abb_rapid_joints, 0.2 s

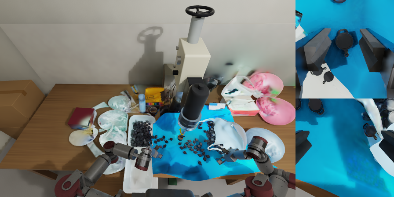R joints 136 -28 -87 -121 84 129 12, 321 -460 159, 30 3 -95, 61 -77 17, 82. L joints 16 99 -14 -90 -51 95 -71, 346 12 118, 31 -22 -92, -58 -81 0, 36. Camera -53 62 1222, 66 3 -75, 3 -100 -1
T_ROB_R: MoveAbsJ [135.5,-27.7,-87.1,-121.2,83.5,129.3,12.5], vmax, fine, tool0;
T_ROB_R: g_MoveTo 82.0;
T_ROB_L: MoveAbsJ [15.7,98.8,-14.2,-89.8,-50.8,95.3,-71.1], vmax, fine, tool0;
T_ROB_L: g_MoveTo 36.3;

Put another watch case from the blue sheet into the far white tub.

T_ROB_L: MoveAbsJ [16.9,98.2,-13.6,-90.0,-50.0,94.3,-71.0], vmax, fine, tool0;
